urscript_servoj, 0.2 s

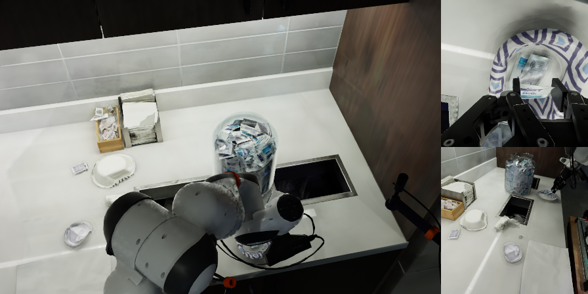R joints -37 -7 -12 -154 38 151 -99, 311 -300 68, 31 10 -94, -30 95 0, 41. Camera -359 -95 1322, 63 -8 -77, -13 -99 0
servoj([-0.6398, -0.1250, -0.2087, -2.6938, 0.6572, 2.6344, -1.7356])
rq_move(137)

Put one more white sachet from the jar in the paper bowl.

servoj([-0.6227, -0.0868, -0.2123, -2.6910, 0.7300, 2.6617, -1.7747])
rq_move(248)
